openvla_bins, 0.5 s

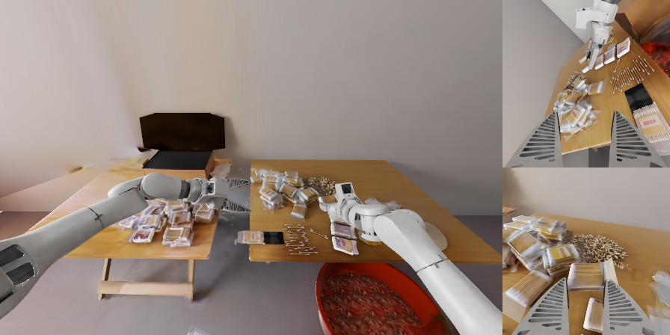R 333 154 857, 5 5 100, 99 -14 -4, 64. L -13 109 765, 77 17 61, 0 96 -26, 95. Base. Camera 634, 0 -87 -50

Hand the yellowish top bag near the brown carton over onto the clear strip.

149 132 139 117 153 161 102 128 128 128 128 128 128 205 128 128 128
